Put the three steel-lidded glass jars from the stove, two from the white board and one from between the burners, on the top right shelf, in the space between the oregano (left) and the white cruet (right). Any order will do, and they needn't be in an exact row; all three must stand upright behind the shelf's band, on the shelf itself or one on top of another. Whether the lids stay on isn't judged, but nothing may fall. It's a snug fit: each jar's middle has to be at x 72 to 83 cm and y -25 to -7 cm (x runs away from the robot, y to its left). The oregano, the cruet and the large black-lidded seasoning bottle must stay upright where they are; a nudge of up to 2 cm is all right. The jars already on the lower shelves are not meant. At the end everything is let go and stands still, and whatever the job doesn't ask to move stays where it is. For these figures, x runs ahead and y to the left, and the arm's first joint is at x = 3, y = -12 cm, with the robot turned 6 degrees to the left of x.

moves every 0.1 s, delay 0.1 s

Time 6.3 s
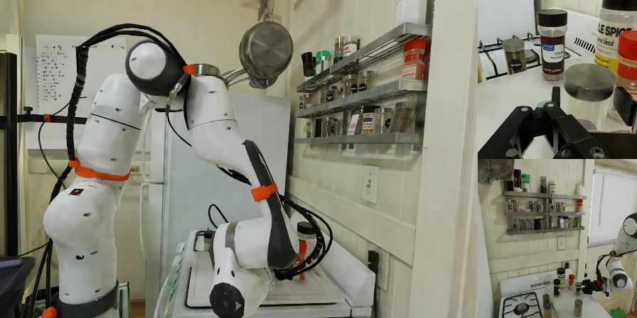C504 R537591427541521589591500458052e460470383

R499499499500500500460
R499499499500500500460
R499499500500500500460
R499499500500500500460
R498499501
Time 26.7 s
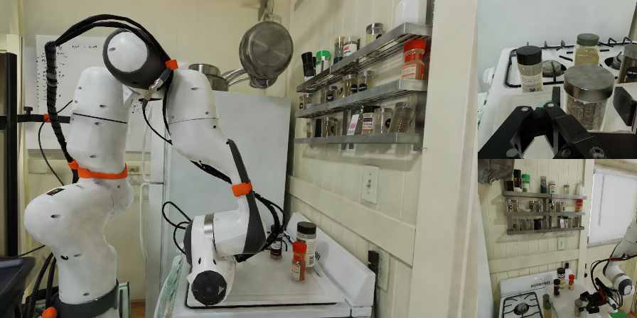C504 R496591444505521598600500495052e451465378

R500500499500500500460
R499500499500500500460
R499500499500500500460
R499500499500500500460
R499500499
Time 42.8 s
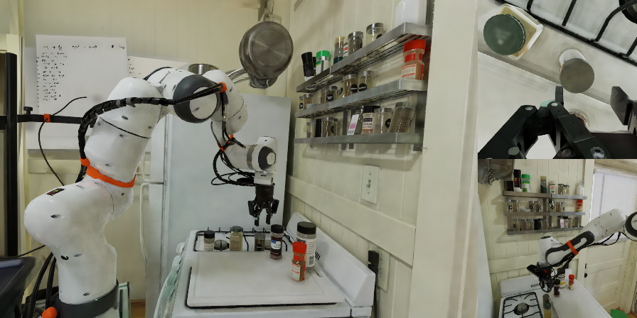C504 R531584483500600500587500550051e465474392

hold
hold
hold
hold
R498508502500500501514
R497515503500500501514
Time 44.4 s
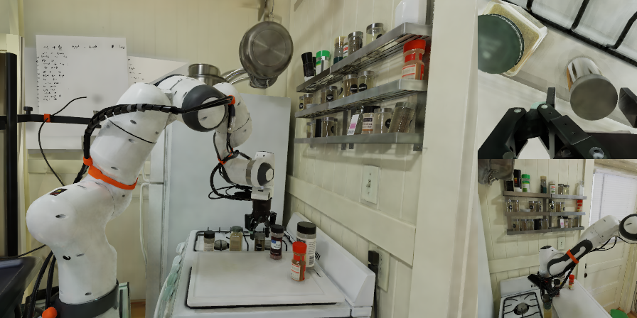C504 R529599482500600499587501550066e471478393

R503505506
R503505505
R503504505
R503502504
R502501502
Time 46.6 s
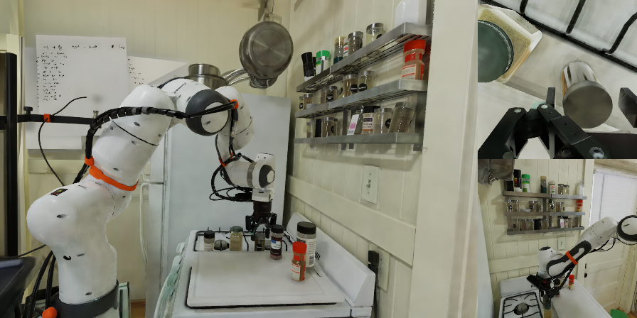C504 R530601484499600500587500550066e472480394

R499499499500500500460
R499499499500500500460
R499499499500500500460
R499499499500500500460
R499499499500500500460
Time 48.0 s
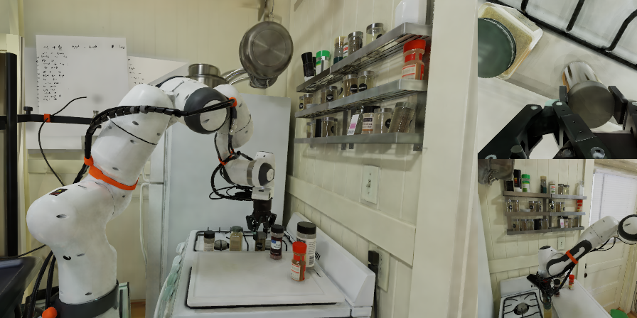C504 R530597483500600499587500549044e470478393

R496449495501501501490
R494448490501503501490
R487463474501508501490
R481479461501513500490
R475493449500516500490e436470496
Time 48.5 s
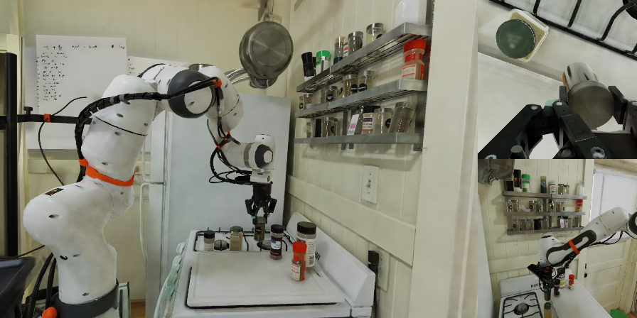C504 R527581479499600500591501542044e458470391

R473500444500518499490
R474500444501519497490
R476499444501519496490
R480502447501517495490
R484506452500516494490
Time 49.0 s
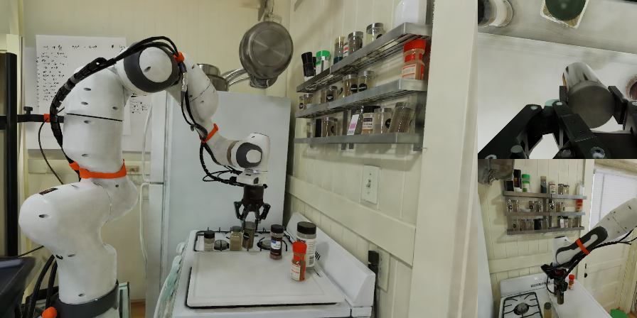C504 R516583461495600499598505521044e439463391

R491512466501511494490
R497516480501506495490
R502517492502502496490
R506517500503501497490
R507511505503501498490
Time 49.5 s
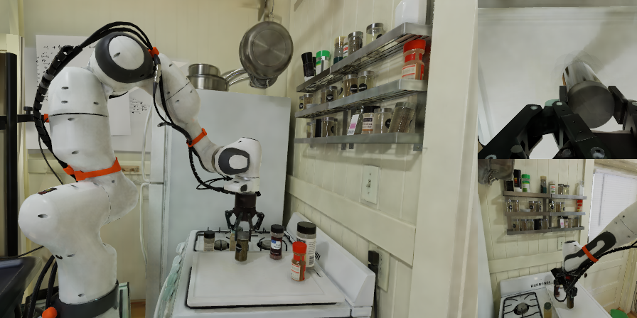C504 R510588449498600497600502510044e426461393

R508507508503501498490
R508504510503500499490
R509502511503500499490
R508502510503499499490
R508502510503499499490
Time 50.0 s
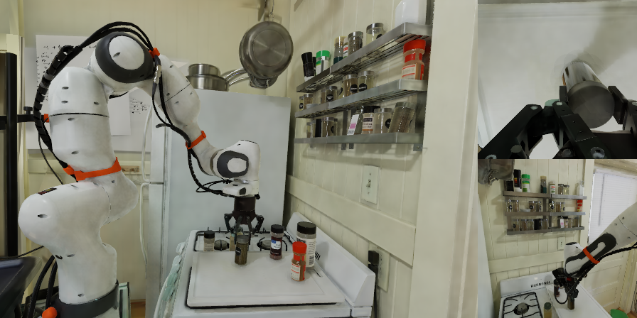C504 R511590448499600498600501509044e426461393

R507502509
R505501507
R504500506
R502499504
R501499502
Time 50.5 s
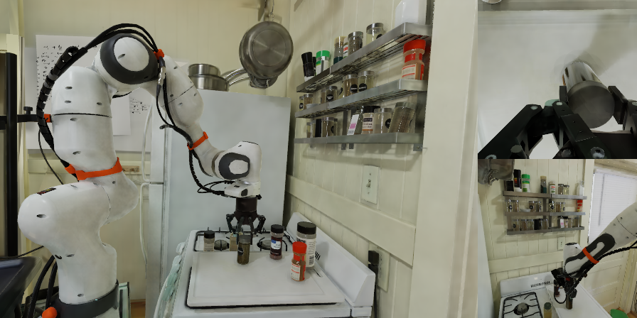C504 R512591450500600500600500509044e429461393

hold
hold
hold
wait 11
R499499498499500500527
R499499498499500500527
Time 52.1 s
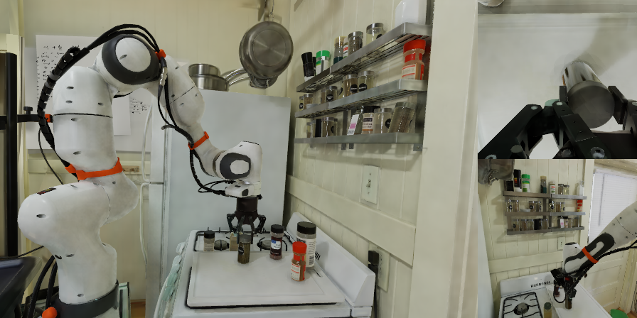C504 R513590451500600500600500509044e430461393

R499500499500500500527
R498500499500500500519
R498501499500500501510
R497502499
R498502500
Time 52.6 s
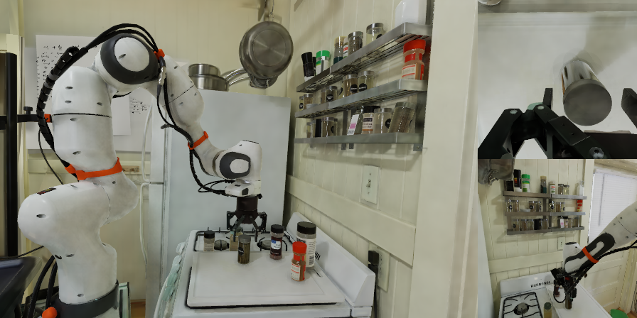C504 R513590450500600500600500509071e429461393

R498502500
hold
hold
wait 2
R500501502506500500500
R500501503511500501500
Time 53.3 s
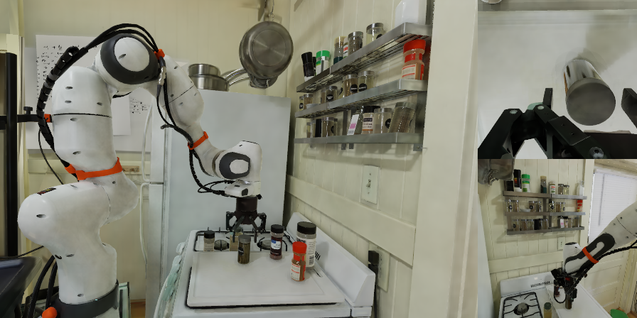C504 R512590450499600500600501509071e429461393

R502501502520500501500
R504501501527500500500
R505501500533499499500
R505501498535499498500
R505501498536500498500
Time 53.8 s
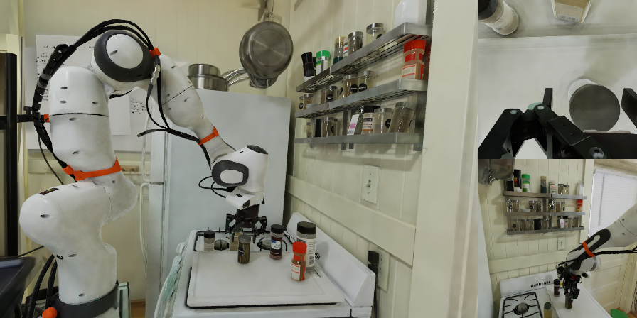C504 R511591453493595532600504508071e428461391

R504502498537500499500
R502502500537499501500
R502504502538499502500
R503506502539500503500
R504508501540500503500
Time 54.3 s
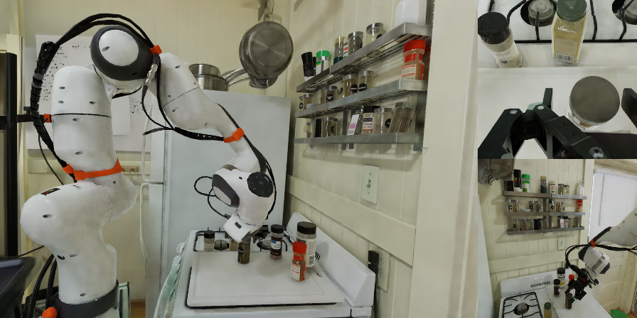C504 R511589453493564577600500510071e436462386

R506509500537501503500
R507510500535501504500
R508510501528501503500
R509509502522501503500
R508509502513501502500
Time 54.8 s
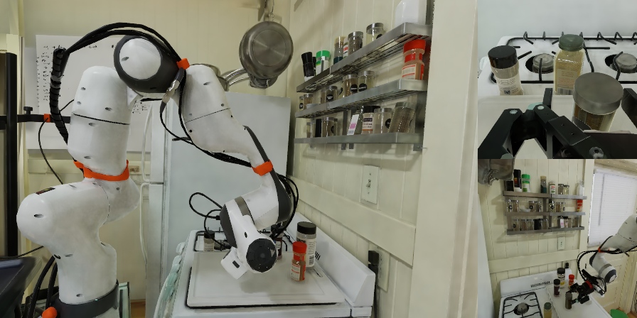C504 R510589453491530595600499509071e454467377

R506507502507500502500
R505505502503500501500
R503504501
R502504500
R501505499
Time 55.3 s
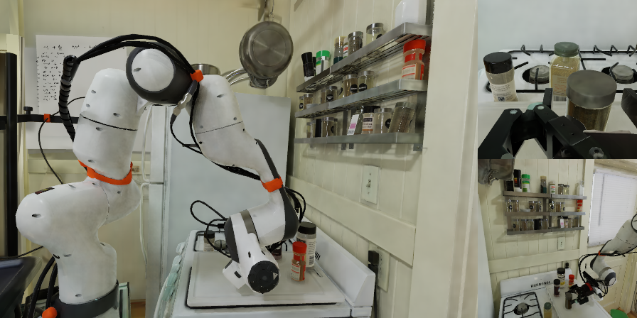C504 R512590453492521597600499509071e462471374

R501505499
R501505499
R501505499
R501504499
R500502499
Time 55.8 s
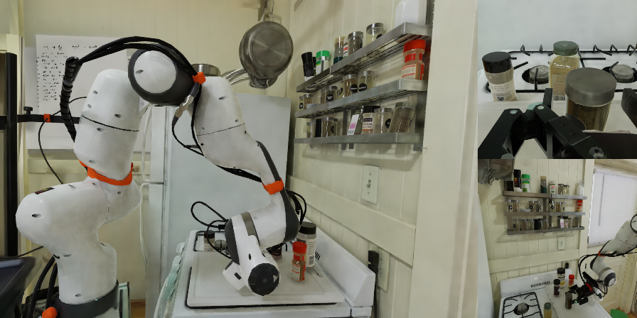C504 R512591453492520598600500509071e463472373

hold
hold
hold
R499500499499499500460
R499501499499499500460
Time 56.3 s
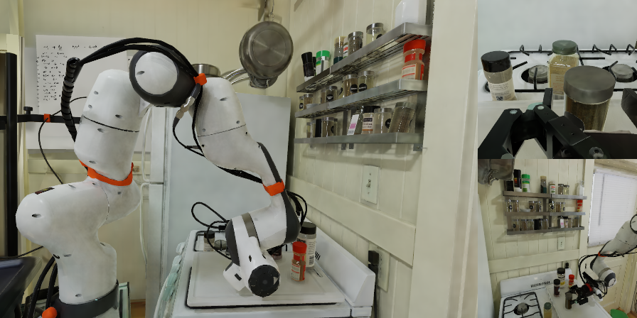C504 R513591453492520598600500508069e464472373

R499501499499499500460
R499501499499500500460
R499500500499500500460
R499500500499500500460
R499500500499500500460
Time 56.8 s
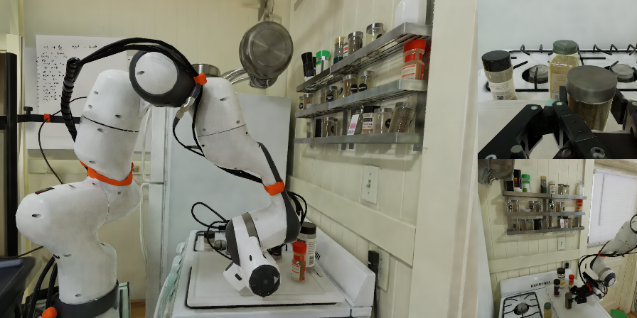C504 R512591453491520598600500509044e463472373

R499500500499500500460
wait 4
R499492500
R499483500
R498466500
R497450501
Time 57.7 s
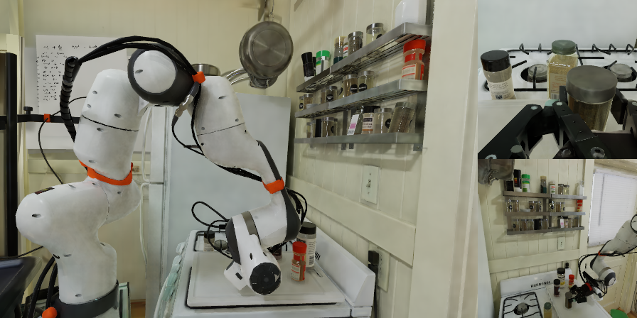C504 R513589453492522597600499509044e459470374

R496430501
R495417500
R497409496502504501490
R499406492502507501490
R505405487502512501490
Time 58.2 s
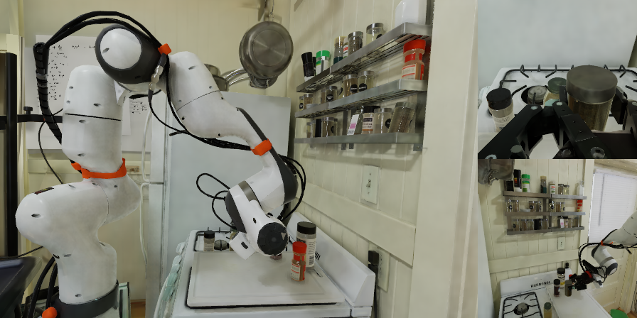C504 R515567453492522597600499509044e442463380

R511405484502516501490
R518405479503521500490
R523404476504524500490e409510522
R525405474505526500490e417516519
R528408473504527500490
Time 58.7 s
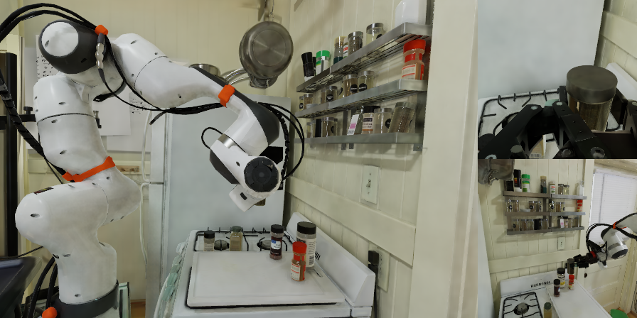C504 R524534447513523596599499487044e411462390

R529410475504527500490
R531411477504527500490
R534410477504527500490
R536409477504527500490
R538410476504527500490
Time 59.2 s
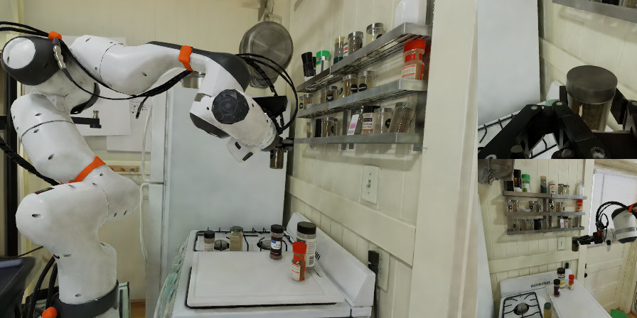C504 R536502437546522586588497453044e389468396

R540412476504527500490e496506514
R543414476504526500490e507501515
R544416476504525500490
R547418474503525501490
R549418473503526502490
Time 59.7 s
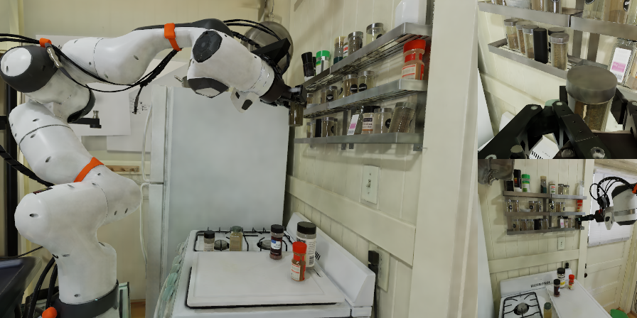C504 R548465426576518562564497423044e385472402

R551418473503526502490
R553418473503525502490
R556418472503525501490e560483514
R558417470504524501490e568483511
R561420473505521501490
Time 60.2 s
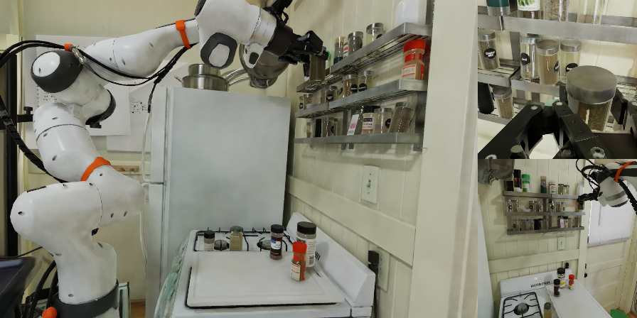C504 R559437419592518534536496407044e394472411

R562423475505517501490
R561434479505512501490
R557443482505507500490
R547456484505502501490
R538465485505500501490
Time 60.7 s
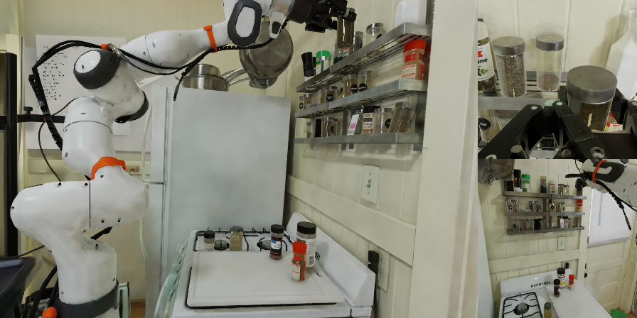C504 R576414416598517513514495401044e415469415

R525476486505498501490e537493483
R516484486505497502490e525495487
R510490487505497503490
R508493488505497503490
R507495489505497502490
